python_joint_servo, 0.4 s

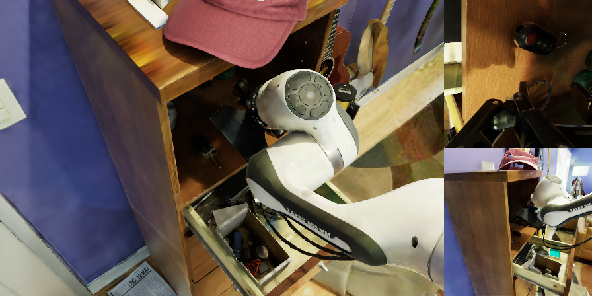R joints -16 -4 11 -121 -13 153 82, 671 -65 70, 57 -17 -80, 81 27 52, 48. Camera 220 293 764, 48 -30 -83, -53 -85 1
arm.servo_j([-0.283, -0.075, 0.197, -2.106, -0.233, 2.674, 1.435])
arm.gripper.move(0.048)

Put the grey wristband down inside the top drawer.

arm.servo_j([-0.304, -0.048, 0.178, -2.046, -0.116, 2.627, 1.641])
arm.gripper.move(0.047)
